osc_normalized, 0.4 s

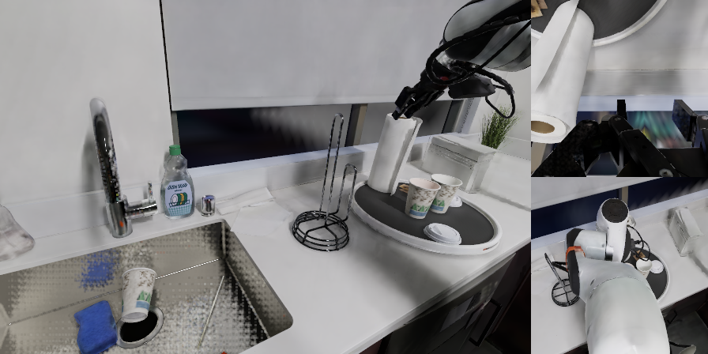R 681 -97 333, 56 1 -83, -6 100 -4, 45. Camera 125 554 450, 85 -35 -40, -37 -93 5

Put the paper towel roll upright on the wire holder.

[0.154, -0.241, 0.061, 0.018, -0.021, -0.114, -0.10]
